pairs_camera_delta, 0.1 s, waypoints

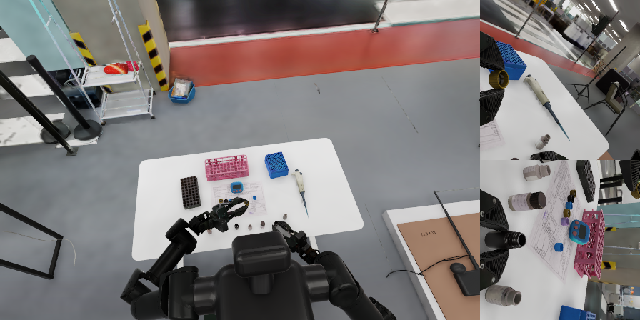R 184 336 1383, -58 -45 68, 78 -53 32, 23. L 27 206 1283, 83 -29 48, 21 95 22, 22. Camera 1366, -3 -54 -84

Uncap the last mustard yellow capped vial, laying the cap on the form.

R: position x=-1 y=+1 z=+2 rotation rx=+0.0 ry=+0.0 rz=+0.1 grip=+13 | L: position x=+3 y=-2 z=+37 rotation rx=-5.7 ry=+0.2 rz=-2.4 grip=-14
